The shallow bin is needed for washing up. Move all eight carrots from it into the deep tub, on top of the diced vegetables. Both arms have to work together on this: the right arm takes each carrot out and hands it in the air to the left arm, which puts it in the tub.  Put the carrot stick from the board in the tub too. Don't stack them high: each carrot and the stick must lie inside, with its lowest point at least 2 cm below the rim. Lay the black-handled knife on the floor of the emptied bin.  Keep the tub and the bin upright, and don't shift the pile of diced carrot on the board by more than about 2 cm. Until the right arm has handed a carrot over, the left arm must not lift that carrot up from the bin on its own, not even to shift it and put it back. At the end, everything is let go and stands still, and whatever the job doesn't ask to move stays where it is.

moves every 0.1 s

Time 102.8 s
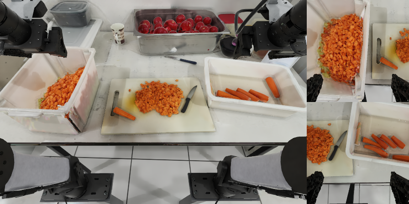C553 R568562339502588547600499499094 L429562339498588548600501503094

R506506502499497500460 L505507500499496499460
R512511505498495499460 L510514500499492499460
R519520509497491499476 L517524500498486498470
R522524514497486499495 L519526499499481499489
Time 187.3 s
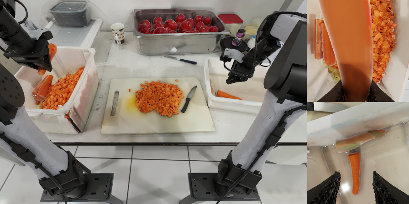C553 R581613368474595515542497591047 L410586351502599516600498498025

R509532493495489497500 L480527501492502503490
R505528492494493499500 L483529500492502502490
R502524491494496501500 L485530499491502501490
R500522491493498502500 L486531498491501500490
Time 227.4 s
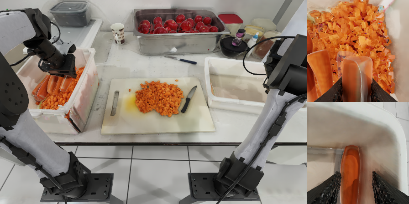C553 R635627343546576454489454412045 L420605363503596529600498496029

R502515500 L498507507
R502513499 L498507507
R502512499 L498507507
R501511498 L498507507
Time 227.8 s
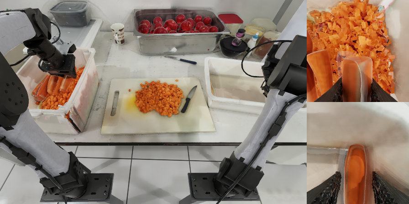C553 R635631343547576455488455411045 L420605363503596529600498496029

R501512497 L498507507
R501513496 L498507507
R500512496 L498507507
R500510496 L498507507
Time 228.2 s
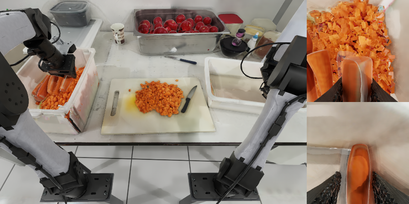C553 R635633343547576456488456411045 L420605363503596529600498496029

R500508495 L498507507
R500507495 L498507507
R500506495 L498507507
R500506495 L498507507
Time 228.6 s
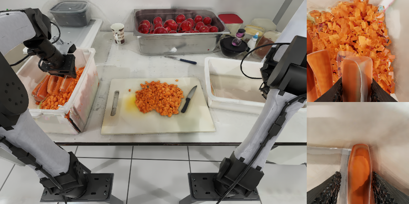C553 R636633343547577457488457411045 L420605363503596529600498496029

R500506495 L498507507
R500505495 L498507507
R499503495 L498507507
R499502495 L498507507
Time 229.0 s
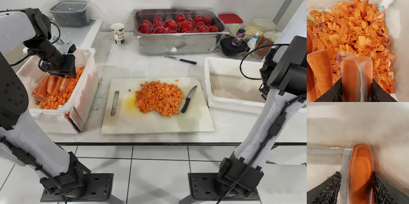C553 R636634343548577457489456411045 L420605363503596529600498496029

R499502495 L498507507
R499502495 L498507507
R499502496 L498507507
R499502496 L498507507
R499501496 L498507507
R499501496 L498507507
R499501497 L498507507
R499501497 L498507507
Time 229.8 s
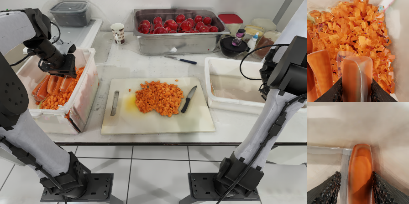C553 R636634343548576456489456411045 L420605363503596529600498496029

R499501497 L498507507
R498501498 L498507507
R498500500 L498507507
R497500501 L498507507
R498500501 L498507507
R498500501 L498507507
R498500501 L498507507
R498500501 L498507507
R498500501 L498507507
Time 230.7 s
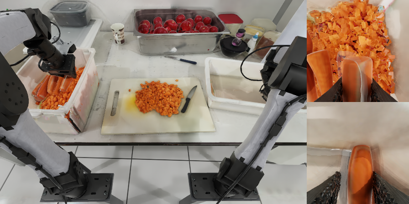C553 R636634342547576456489455411045 L420605363503596529600498496029

R498500501 L498507507
R499499502 L498507507
R499499502 L498507507
R499499502 L498507507
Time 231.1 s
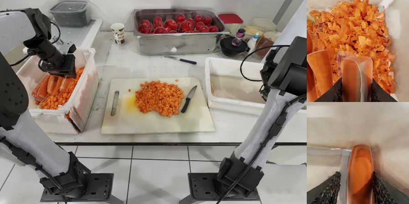C553 R636635341547576455489454412045 L420605363503596529600498496029

R499499503 L498507507
R500499503 L498507507
R500499503 L499500502
R500499502 L501492498
R500499502 L501493498
R500499502 L501493498
R500499502501500499460 L500493498502500501514
R500499502501500499460 L500493498502500501512
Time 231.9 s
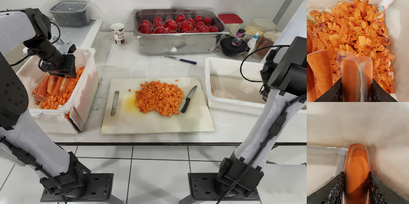C553 R635634340546575453490452413034 L420605363503596529600498497034

R502501506503501499466 L500493498502500501510
R503500505503501498466 L501492499
R503500505503501498466 L501492499
R503500505503501498490 L500492499
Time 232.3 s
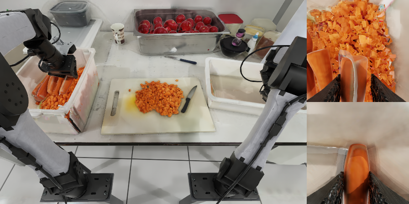C553 R635634340546575453489452413034 L420605363502596529600499497040

R503487508503500499490 L501482499
R504473510503500499490 L502475500502500501500
R499452511503499499490 L503461500502500500500
R492437508502497500490 L504449500503500500500
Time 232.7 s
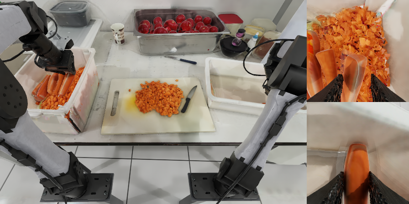C553 R636630344546578457489457410034 L419600363501595532600500497040

R478444503503495502490 L506445497
R467452500506492504490 L508449493500500500500
R470461498506492503490 L508464490
R468467498508491503490 L511469489497500497500
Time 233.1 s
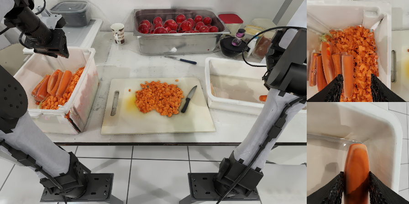C553 R629619346543582463495462408034 L420581365499592539600502496040

R468474500509490504490 L514469489496500496500
R473480501508491503490 L513475492497500496500
R471478507512490502490 L520482493497502493500
R469476510516489502490 L525494492495503490500
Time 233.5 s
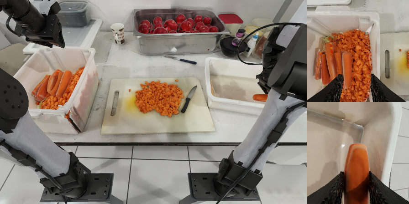C553 R618617345539587470504466406034 L423570363500591542600502495040

R462475509517488503490 L532495492497504488500
R460473512519487503490 L535493494499505487500
R460475513520487504490 L538494494499505486500
R460478513520487504490 L539493492500505485500
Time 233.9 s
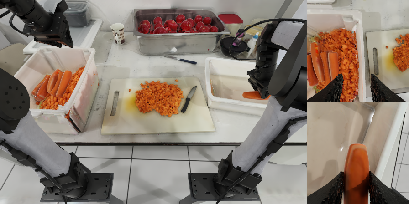C553 R605613346535593487516480403034 L431569362511591541599493490040

R460479513520487505490 L540494490499506485500
R460479514520487505490 L540497488498506485500
R459478514520487505490 L540502488495506484500
R459478514521487505490 L540507489493505484500
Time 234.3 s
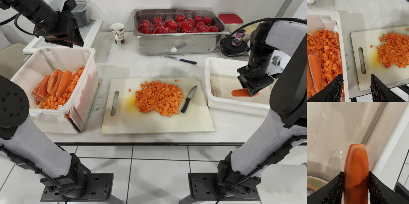C553 R592610348528596502527494404034 L441568360523589540597482484040

R458478514521487505490 L540508489492505484500
R458478515521487505490 L540509489492505485500
R458478516522487506490 L539508489492505485500
R458478516522488506490 L538507489492505485500
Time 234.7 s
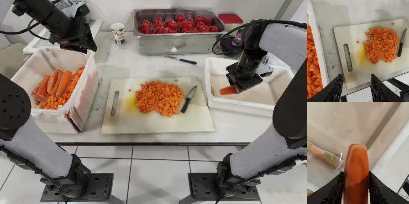C553 R578607349519597518538509408034 L451572358535588533594470481040

R457478515523488507490 L538506490493505485500
R457477516523489507490 L538506490493505485500
R457476517524489507490 L538506491493505484500
R456475518524489508490 L538505493494505484500
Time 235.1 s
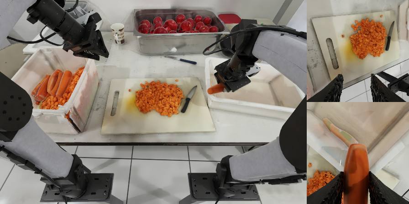C553 R566605350510595530547522414034 L460575355544586524589460479040

R456475518524490508490 L538504495495505484500
R456474519525490509490 L538503496495506485500
R456473519525490509490 L538503496495506484522
R455471519526490509490 L538503496494505484522
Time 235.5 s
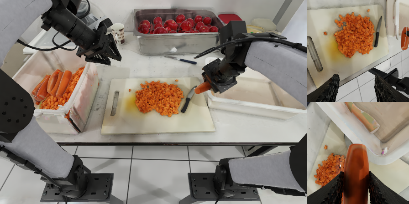C553 R551603351498590544554538425034 L471578352556581516582448477055

R454469520526490510490 L538506496493505484512
R454468520527490510490 L538506496493505484500
R454467520527490511490 L538506497493505484500
R454466520527489512490 L538507497492505484500
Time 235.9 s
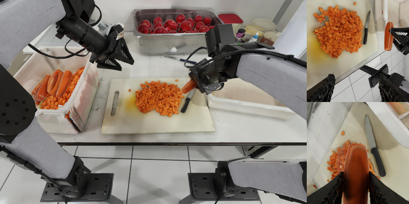C553 R538602352487583554558550436034 L480580349565575509575438476061

R453463520528489512490 L539507497492506484500
R452461520528489513490 L539509497491506485500
R454459519528490513490 L536510498491505485500
R459458519527491513490 L532511500491505486500
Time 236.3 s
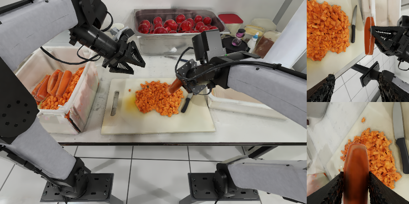C553 R525601354474575561560562449034 L490582347573568502566430474061

R465458518525493512490 L528511501491504488500
R475460516522495510490 L521509503492503490500
R478461514521496509490 L519508502493503491500
R480464513520496509490 L518508501493502492500
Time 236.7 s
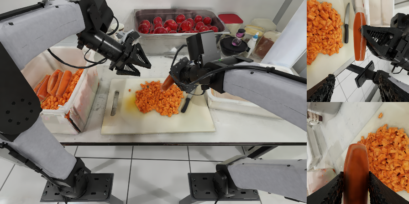C553 R519598356469569566559568457034 L494583347577564499562425475061

R480466511519496509490 L518509500493503493500
R481466511518496508490 L517509500492503493500
R482466511518496508490 L515508501493502493500
R482467511517496508490 L514509501493502494500
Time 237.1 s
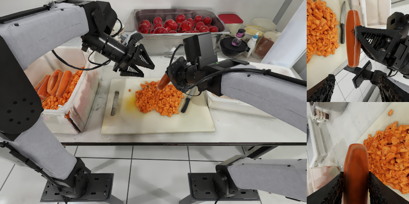C553 R515597357465565568558572462034 L497583347579561497559423475061

R483469510517496508490 L514509500493503494500
R483470509516496508490 L514508500493503494500
R486471509515497507490 L512508500493502494500
R488472508514497506490 L510508501493502495500
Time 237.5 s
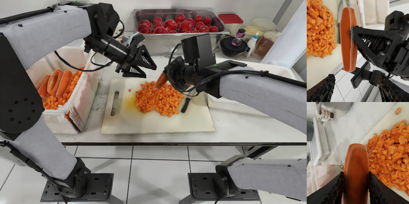C553 R513596357462561569557574466034 L499584346580559495557421476061

R490473508513498506490 L509507501493502496500
R491474508513498506490 L508507501494502496500
R492474508513498506490 L508506501494502496500
R492474508512498505490 L508506501494502496500
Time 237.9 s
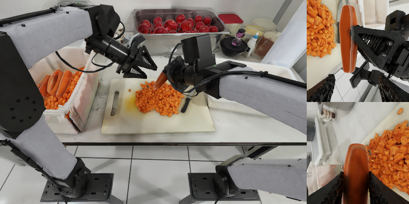C553 R512595358461560570557575467034 L499585346581558493556420477061

R492474507512498505490 L507505501495501497500
R493475507511498505490 L504501501498501498500
R495477506510499504490 L502497500
R498482505508499503490 L501497501
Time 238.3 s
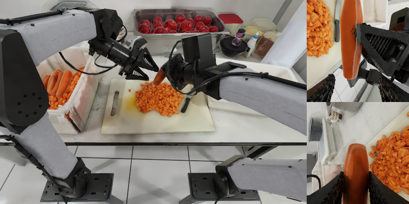C553 R511591359459554573555579473034 L501586346582556490554418480061

R499487503505500502490 L500498501
R500494502 L500498501
hold
hold
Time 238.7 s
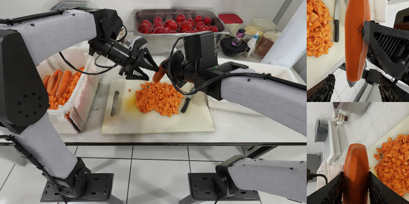C553 R510589360458551575554581476034 L501586346582556490554418480061

hold
hold
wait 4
L505506498
L509511496
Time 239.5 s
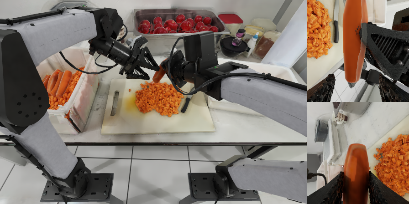C553 R510589360458551575554581476034 L502586346583556491553418478061

L513517494
L513522492
L507515494
L502507498500497501500
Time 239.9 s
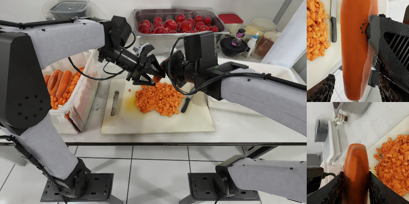C553 R510589360458551575554581476035 L506591344582555488552417479061

L498502500501497501460
L497501500501497501460
L496502498501498502460
L496501497501498501471
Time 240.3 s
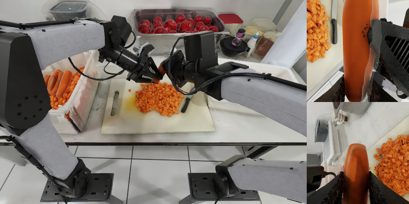C553 R510589360458551575554581476035 L507591345583555490552417479029

L497501497501499501472
L497501498500499502472
R500500500500500500524 L497501498
R500500500500500500524 L497501499
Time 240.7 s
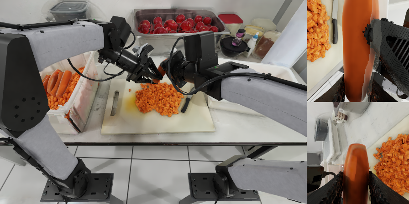C553 R510589359457551575554581476046 L506592345582556491553418480029

R500500500500500500521 L497501499
L499498498
L500497497
L500496497
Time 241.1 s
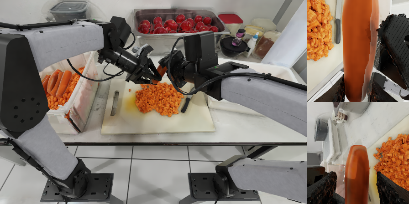C553 R510589359457551575554581476057 L506592345581557491555419480029

R508492497 L492496498501500502490
R517483494 L483495499502499505490
R527481494498498499500 L471494500503498510490
R534481496497495497500 L460492503504496513490
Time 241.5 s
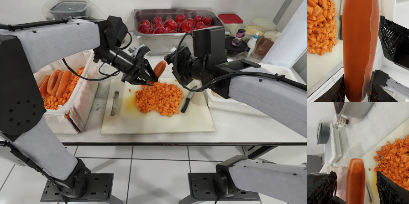C553 R517584360459549577553581476057 L501592343578562492560422481029

R535495500494490494500 L454491505506495516490
R532511501490486492500 L453491503506496517490
R529520501488483492500 L453492501505496519490
R526525502486481492500 L452493501504496519490
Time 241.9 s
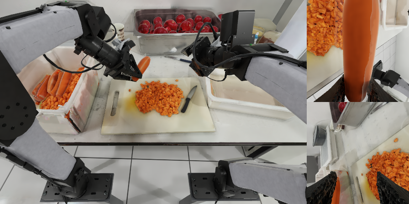C553 R531582364459555572559577475057 L487589345568574501572434480029

R526525501486480492480 L451495501503496520490
R526522501487480493480 L450495500503496520490
R526521500488480494489 L450495500503496520490
R526522499488480494500 L449494499503496520490
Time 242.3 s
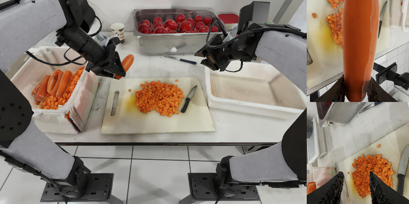C553 R544586369456565561568569476038 L472588345553584507584448482029

R526523498487480495500 L449493500503496520490
R526522498486481495500 L449493500504496520490
R527522497486481496500 L449493500503496520490
R527522496486482497500 L448493500503496521490
